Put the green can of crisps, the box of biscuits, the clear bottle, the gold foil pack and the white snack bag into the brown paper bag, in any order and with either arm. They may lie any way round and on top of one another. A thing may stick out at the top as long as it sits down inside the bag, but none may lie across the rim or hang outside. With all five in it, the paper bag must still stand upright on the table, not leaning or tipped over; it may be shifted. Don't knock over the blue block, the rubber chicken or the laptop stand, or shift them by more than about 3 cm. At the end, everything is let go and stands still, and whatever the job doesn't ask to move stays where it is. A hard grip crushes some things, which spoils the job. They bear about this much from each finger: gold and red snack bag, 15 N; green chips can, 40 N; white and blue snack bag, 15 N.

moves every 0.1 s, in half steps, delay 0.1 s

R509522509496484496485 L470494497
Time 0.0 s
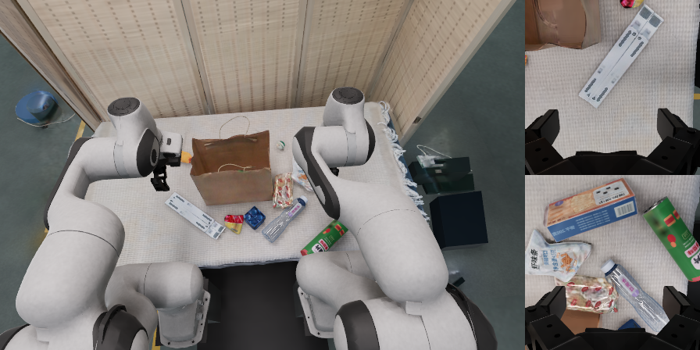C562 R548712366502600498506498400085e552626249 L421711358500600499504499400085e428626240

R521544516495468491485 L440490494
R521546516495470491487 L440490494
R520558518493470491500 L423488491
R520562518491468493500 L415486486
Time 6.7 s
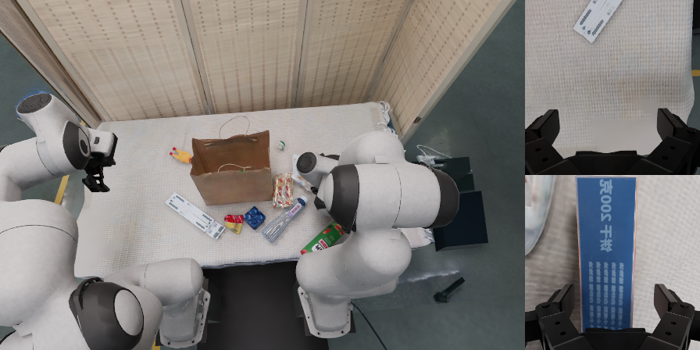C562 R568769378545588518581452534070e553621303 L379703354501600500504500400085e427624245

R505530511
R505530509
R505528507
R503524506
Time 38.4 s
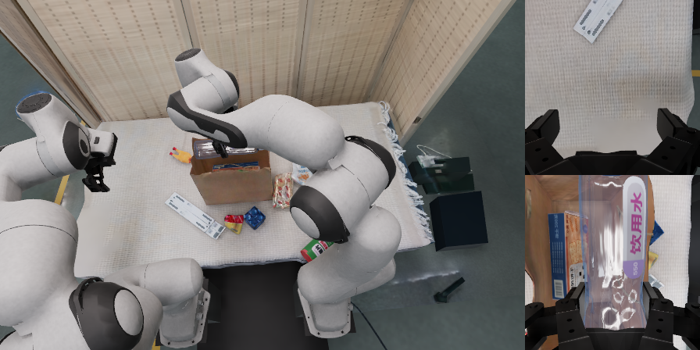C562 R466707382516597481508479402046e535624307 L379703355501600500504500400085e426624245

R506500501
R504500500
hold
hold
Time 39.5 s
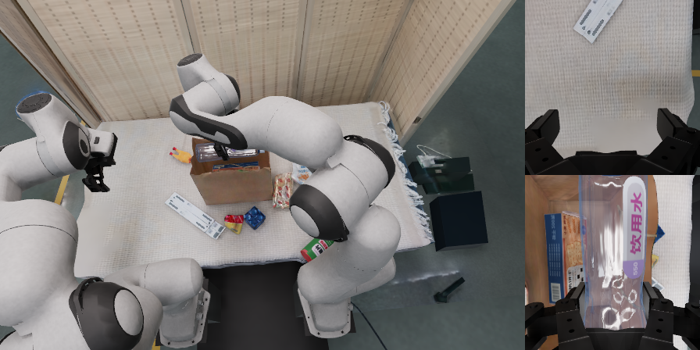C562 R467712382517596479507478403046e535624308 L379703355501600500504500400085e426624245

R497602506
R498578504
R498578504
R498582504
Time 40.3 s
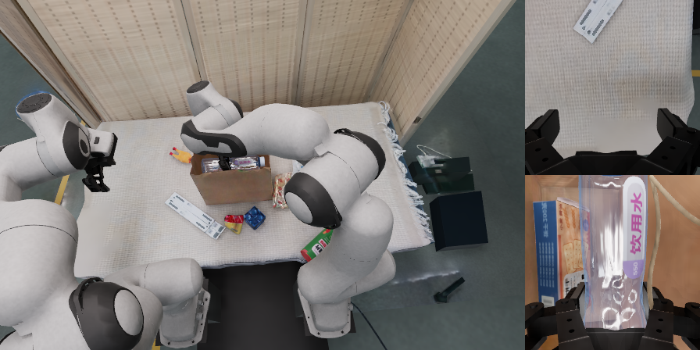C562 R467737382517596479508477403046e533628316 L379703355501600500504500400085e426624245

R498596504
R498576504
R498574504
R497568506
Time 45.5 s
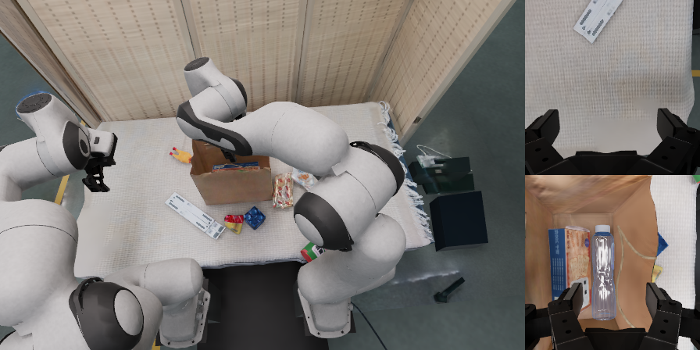C562 R474711381518597483507481402056e537622302 L379703355501600500504500400085e426624245

R569496448487492505500
R569502446487492505500
R570500442487492507500
R578498437487492507500
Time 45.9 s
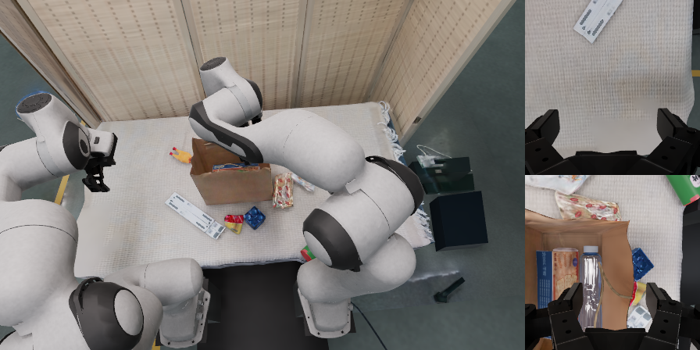C562 R486709376520596481510479403056e541620293 L379703355501600500504500400085e426624245

R563496446489492509500
R567500446489492509500
R569506444489492509500
R578510439487492507500
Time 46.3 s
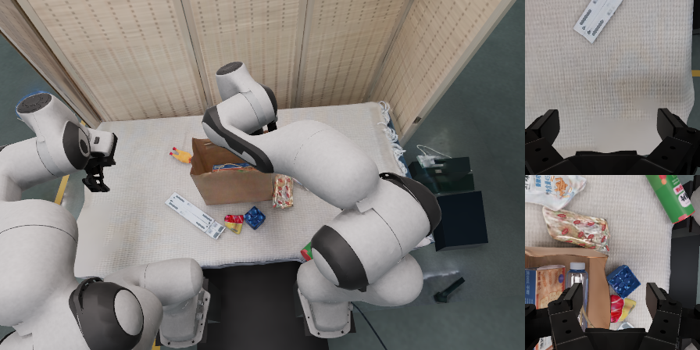C562 R498709370521595479513476404056e544619284 L379703355501600500504500400085e426624245

R561510447489494509500
R561518447489492509500
R561524445487488509500
R567532444485486509500
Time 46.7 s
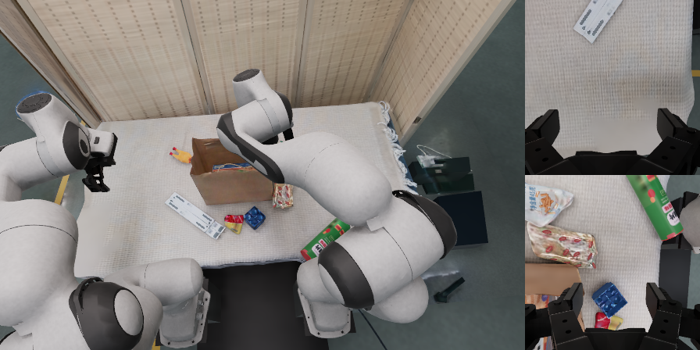C562 R508710365522595476515473405056e547619277 L379703355501600500504500400085e426624245

R555528453487488509500
R556536457487486507500
R558542459487482507500
R564552460485478507500
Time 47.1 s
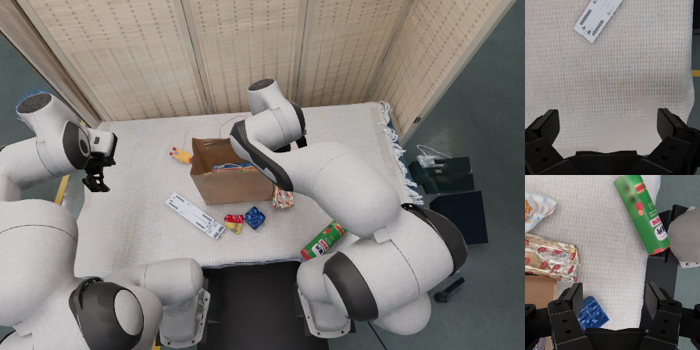C562 R518716358523593471521466408056e549619273 L379703355501600500504500400085e426624245

R553544469489482505500
R553552471489482505500
R553558473487478505500
R557566471486476505500
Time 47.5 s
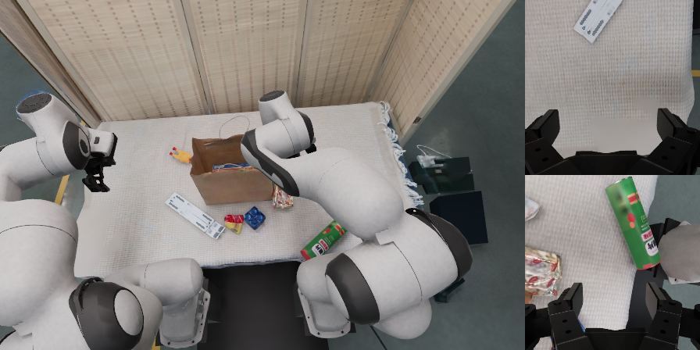C562 R526723354525591467528460413056e549619271 L379703355501600500504500400085e426624245

R546554476489480505500
R546558476487480505500
R548562476487480505500
R553572475484478504500
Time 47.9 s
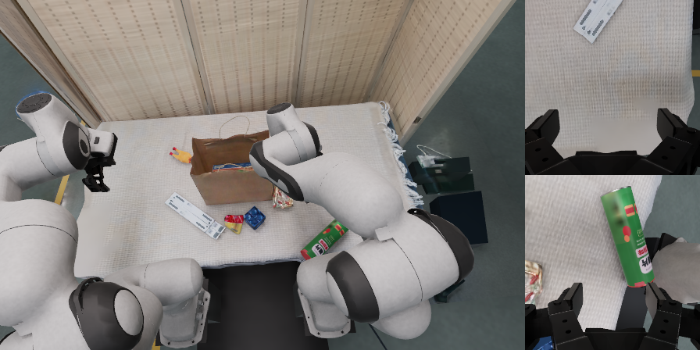C562 R533730351528589465535456417056e550619272 L379703355501600500504500400085e426624245

R542562480486482505500
R544566480484482503500
R546572482484480503500
R550578481482478504500
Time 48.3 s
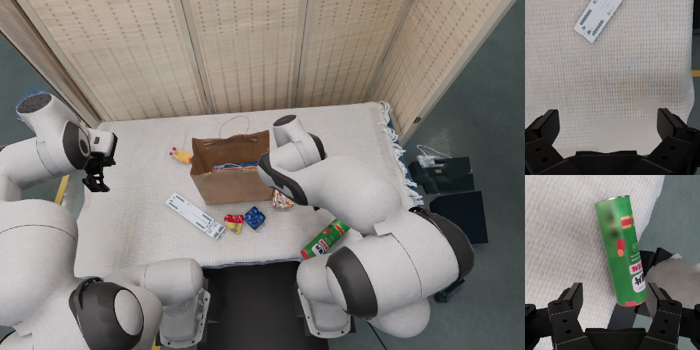C562 R541740346533587463542451424056e550619274 L379703355501600500504500400085e426624245

R542568484484482504500
R538562485484484504500
R531554489486486505500
R527548490486488505500
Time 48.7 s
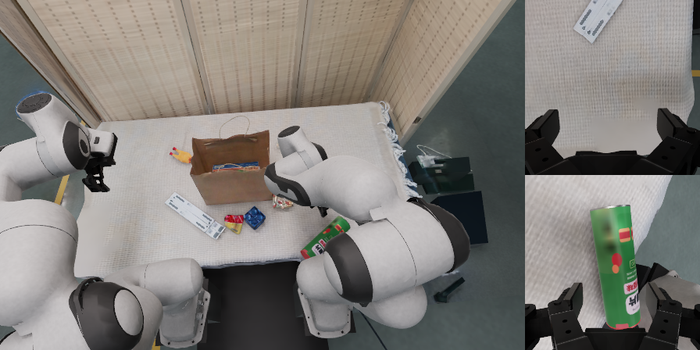C562 R547747344536585461547447429056e549619278 L379703355501600500504500400085e426624245

R525544490487488505500
R521540492487490505500
R519534494489492505500
R516532496491492505500
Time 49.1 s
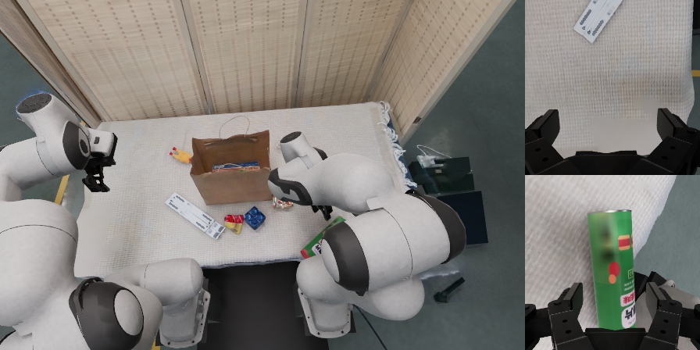C562 R550752342538583459550445434056e549618281 L379703355501600500504500400085e426624245

R514530497492494503500
R514528495492494503500
R514528495491494505500
R510526497491494505500
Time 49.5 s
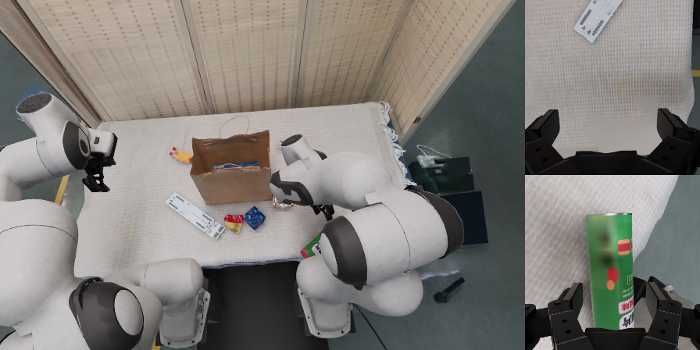C562 R552754341539582459551443436056e549618283 L379703355501600500504500400085e426624245

R508522499491496505500
R506518501493496505500
R504516502493498505500
R504514502493498505500
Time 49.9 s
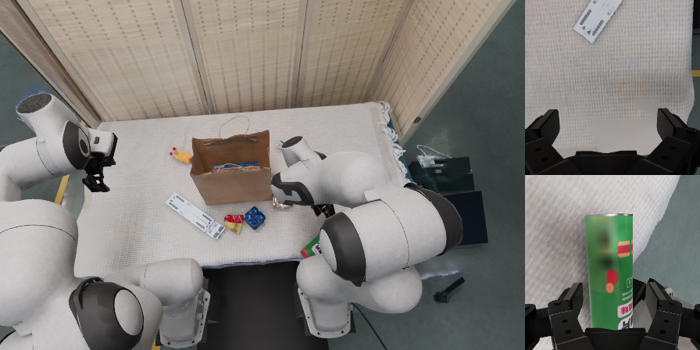C562 R553756341539582458552443437056e549618285 L379703355501600500504500400085e426624245

R504514502493498505500
R502512502496498504500
R502508502
R500504504
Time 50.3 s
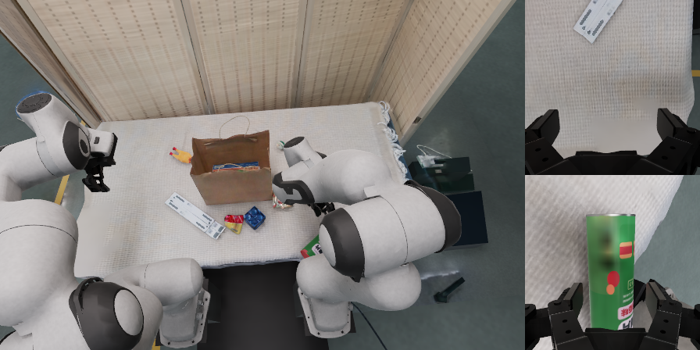C562 R553757340538582457554443438056e549618286 L379703355501600500504500400085e426624245

R500498504
R497496506
R500496504
R500496502
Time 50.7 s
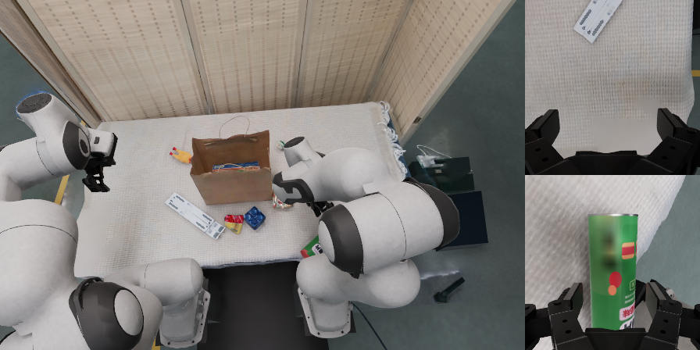C562 R553758341538582457554443439056e548618288 L379703355501600500504500400085e426624245

hold
hold
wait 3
R511522485498502500528
R523548472498502500528
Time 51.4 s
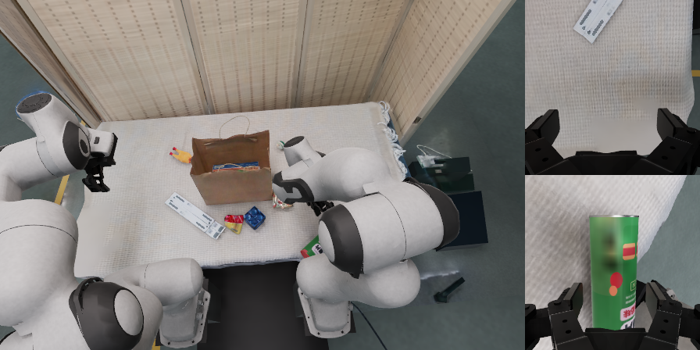C562 R553758341538582457554443439057e549619288 L379703355501600500504500400085e426624245

R523550470500502500526
R525564464500502500515
R526566462
R523566464
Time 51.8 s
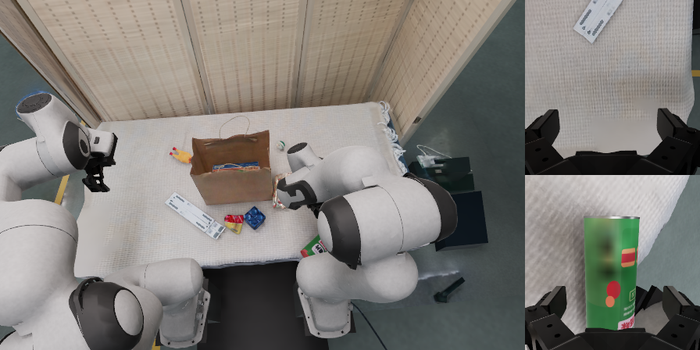C562 R558764337539581456555442440085e549619292 L379703355501600500504500400085e426624245

R517550471
R512544477502506500500
R510538481504506500500
R510534483504504498500
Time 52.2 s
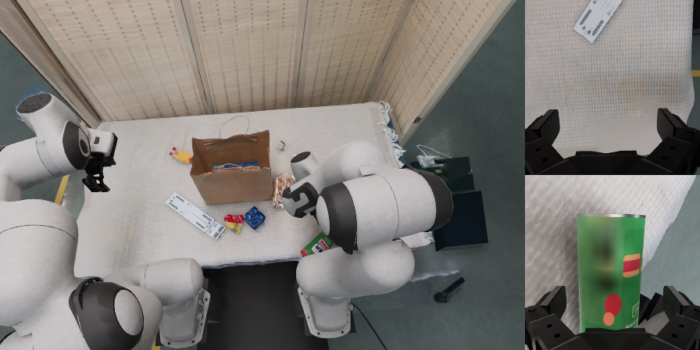C562 R560771334538581456555441441085e549620298 L379703355501600500504500400085e426624245

R510532483504504498500
R508530483504504498500
R505528484504506500500
R505526484504506500500
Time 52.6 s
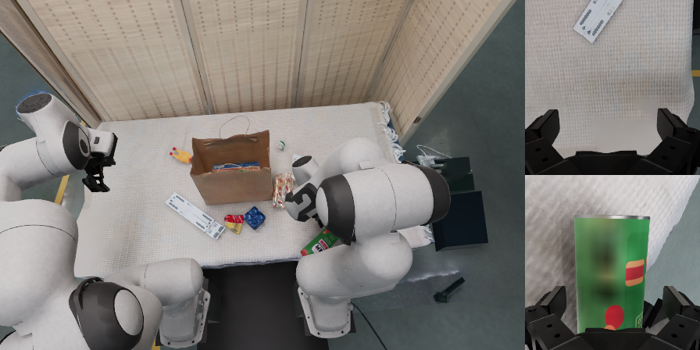C562 R562774333539581456555441441085e549620301 L379703355501600500504500400085e426624245

R505526484504506500500
R503524486504504500500
R501520488504504500500
R499514490504504500500
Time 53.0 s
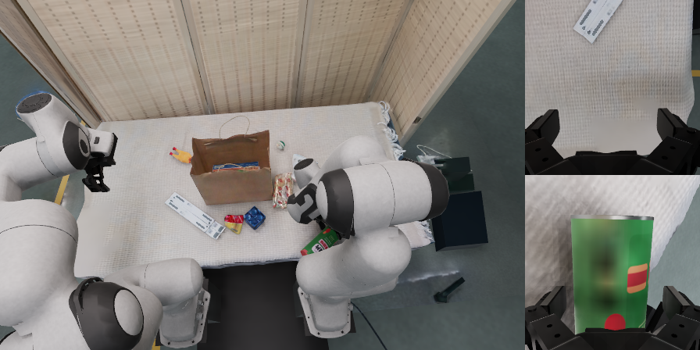C562 R563776331539581456555441441085e549621303 L379703355501600500504500400085e426624245

R499510492504506500500
R499508494506506499500
R497508494506506499500
R499508492
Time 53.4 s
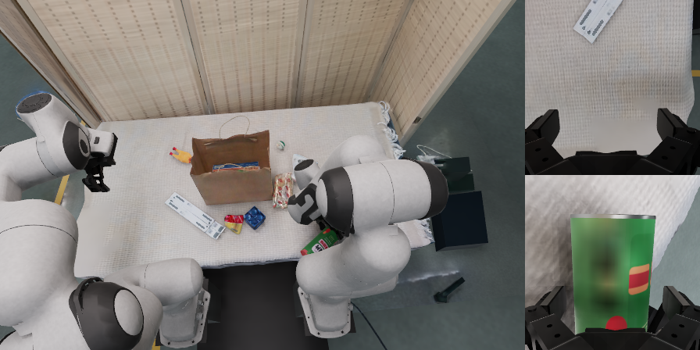C562 R563777331538581456555442440085e550621304 L379703355501600500504500400085e426624245

R499504494
R500502496
hold
hold
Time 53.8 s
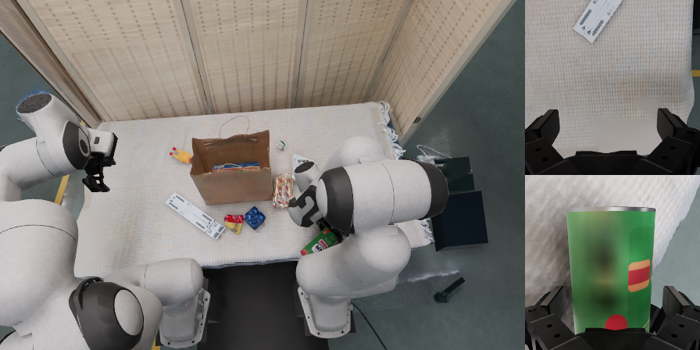C562 R563778330538582456553442438085e550621304 L379703355501600500504500400085e426624245

hold
R500498502500498500470
R500498502500498500470
R500500502500500500473
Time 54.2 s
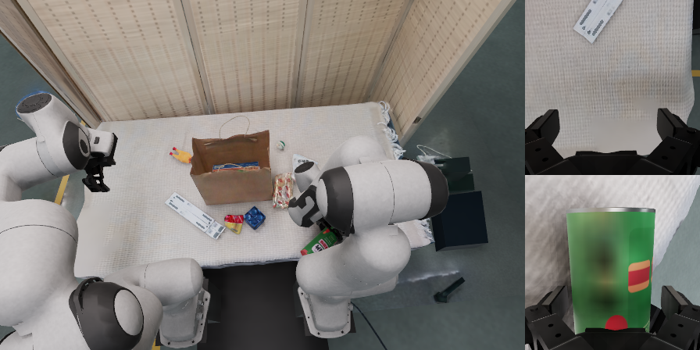C562 R563778330538582457554442438068e550621304 L379703355501600500504500400085e426624245

R500500502500500500487
R500500500500500500492
R500500500500500500492
R500500500500500500492
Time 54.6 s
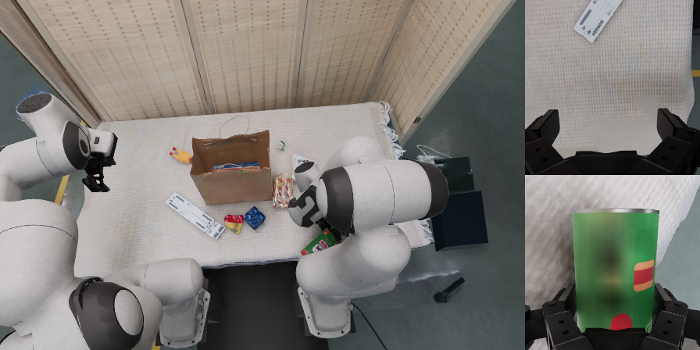C562 R563778330538582457553442438063e550621303 L379703355501600500504500400085e426624245

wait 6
R491466507
R485434515
R465394529504504502490
R446360539508508505490
R427344549515512509490
R415342548519514512490
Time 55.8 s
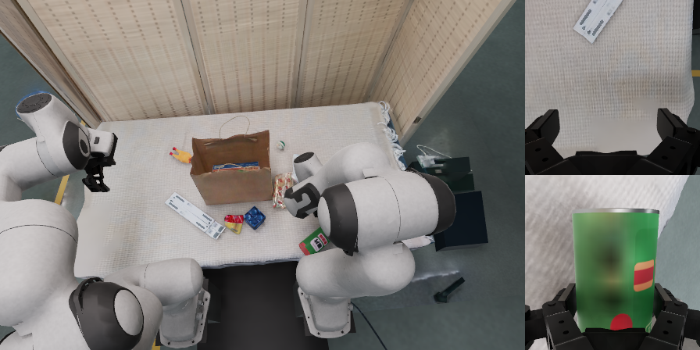C562 R559764336536583456549444434063e550619290 L379703355501600500504500400085e426624245

R408348544521516512490
R406354539521516514490
R404360537519518514490
R402362535519520514490
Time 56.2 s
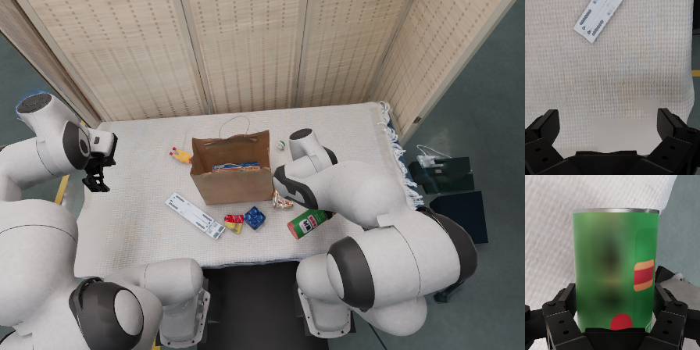C562 R549746344529588464546454424063e551619273 L379703355501600500504500400085e426624245

R400364535517520512490
R398364537517520512490
R390370538517520512490
R386376542517522514490
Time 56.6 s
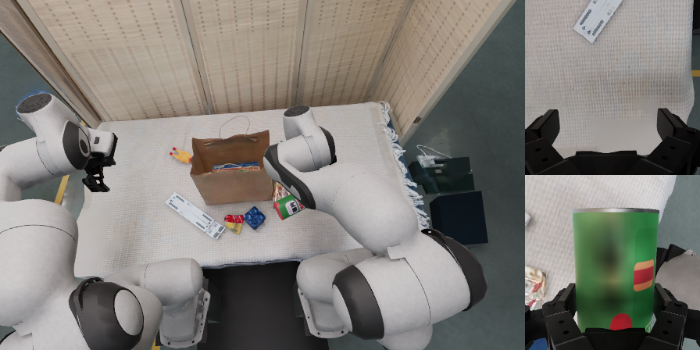C562 R538728353522593472539465415063e552621264 L379703355501600500504500400085e426624245

R375388545515522513490
R369398546515520513490
R374420542511518513490
R380442539505514513490
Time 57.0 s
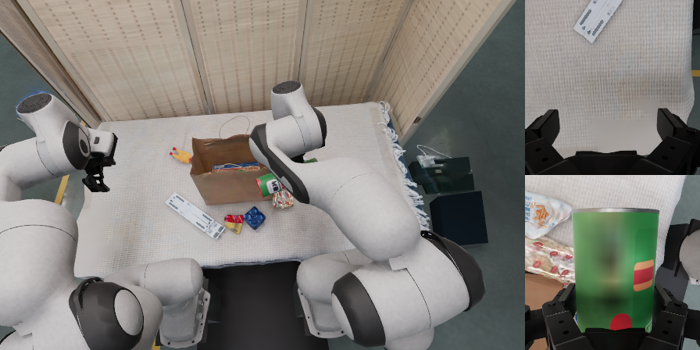C562 R521710364514598484529480406063e551621264 L379703355501600500504500400085e426624245

R386458538503512510490
R411476526497508510490
R407484529499508510490
R401486533503510512490
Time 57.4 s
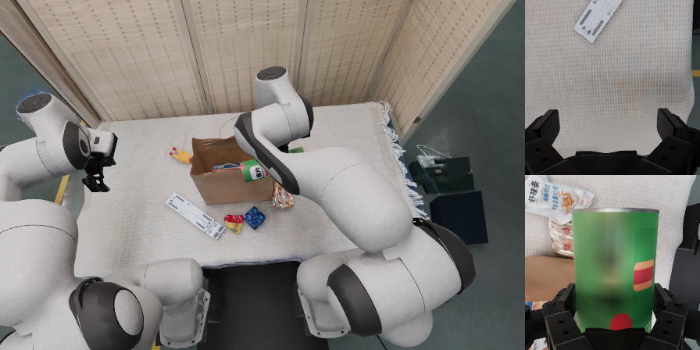C562 R512706369511598487524485404063e549620268 L379703355501600500504500400085e426624245

R388486540505512513490
R403486527503508510490
R401490527503508510490
R397494531503508512490
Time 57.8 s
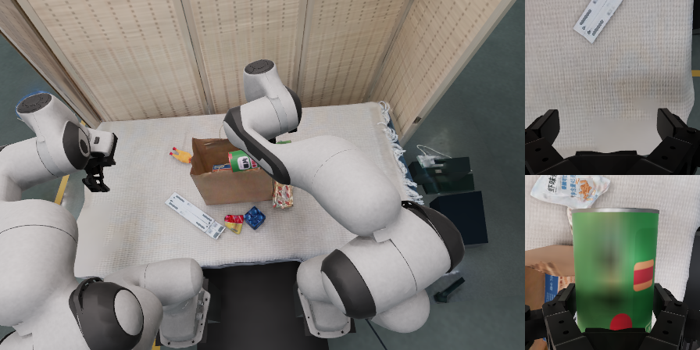C562 R502705376509599492518490402063e547619275 L379703355501600500504500400085e426624245

R390496534505510513490
R403496525503506512490
R410498520501506510490
R418496516501504510490
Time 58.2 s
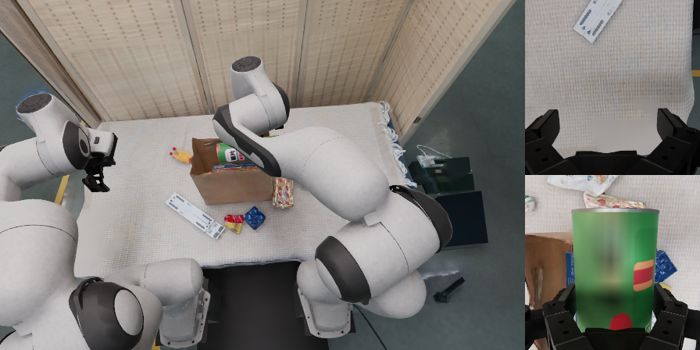C562 R492706383505600497513496401063e545619281 L379703355501600500504500400085e426624245

R424494513501504508490
R431494510501504508490
R437492506499502506490
R443492503
